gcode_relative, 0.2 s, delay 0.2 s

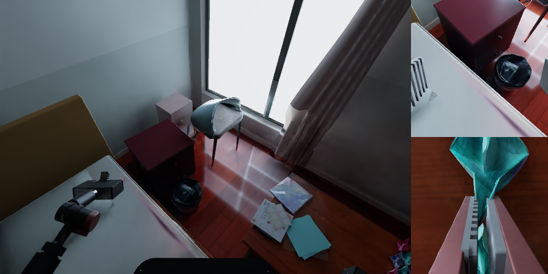R 185 -531 46, 5 -4 -100, -71 -70 0, 5. L 551 390 217, 75 -1 -66, 1 -100 2, 70. Base. Camera 106 0 951, 69 0 -72, 0 -100 0

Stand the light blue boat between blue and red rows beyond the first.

T1 G91 G1 X-0.2 Y0.6 Z-3.4 A0.0 B0.0 C0.0 S4.3
